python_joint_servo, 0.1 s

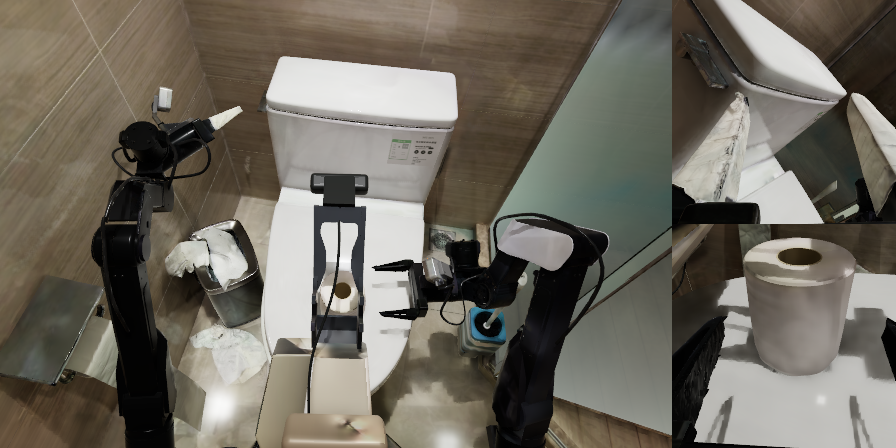R joints 22 77 -17 -52 67 -57, 216 -98 80, -5 100 -5, 100 5 0, 94. L joints 8 74 -69 -71 -54 -61, 500 222 290, 64 -76 10, -61 -42 68, 59. Camera -140 6 864, 55 0 -83, 2 -100 1
right.servo_j([0.389, 1.347, -0.297, -0.906, 1.171, -0.989])
right.gripper.move(0.094)
left.servo_j([0.144, 1.287, -1.201, -1.240, -0.949, -1.063])
left.gripper.move(0.059)

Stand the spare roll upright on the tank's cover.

right.servo_j([0.394, 1.362, -0.300, -0.907, 1.175, -0.996])
right.gripper.move(0.095)
left.gripper.move(0.058)
